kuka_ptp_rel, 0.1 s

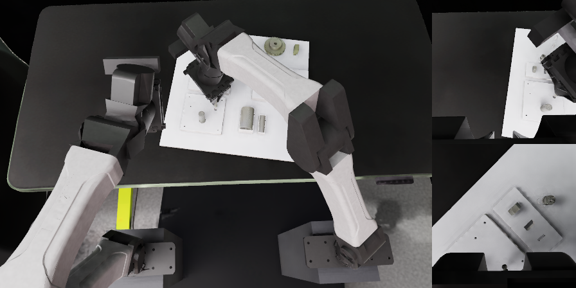R joints 37 136 122 -62 -1 0, 381 43 57, 19 16 -97, 61 -80 -1, 10. L joints -17 66 53 -34 -12 -11, 295 188 160, 70 1 -71, -1 -100 -2, 25. Camera -8 54 786, 35 -1 -94, -4 -100 0

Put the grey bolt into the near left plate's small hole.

R: PTP_REL {A1 0.00, A2 0.07, A3 0.15, A4 -0.06, A5 0.01, A6 0.04}
R: GRIP(0.0)
L: GRIP(25.2)
